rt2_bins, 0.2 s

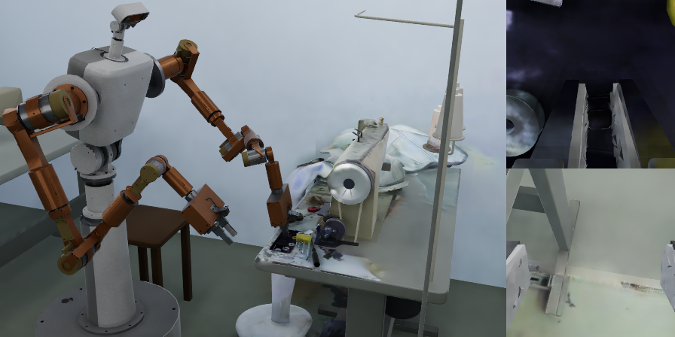R 488 -269 125, 69 11 -72, 16 -99 1, 43. L 564 26 3, 20 2 -98, 12 -99 0, 7. Camera 1044 -1617 858, -32 88 -34, 94 34 0

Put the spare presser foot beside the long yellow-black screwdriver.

0 128 128 128 128 128 128 127 128 128 134 128 128 128 255
